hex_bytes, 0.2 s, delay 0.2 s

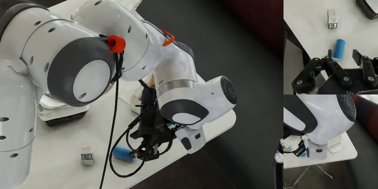R -18 1102 712, -63 77 7, 6 -4 100, 56. Camera 1163, 0 78 63, 100 0 0

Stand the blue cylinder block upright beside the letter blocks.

7FA7FA8057D28148215DD
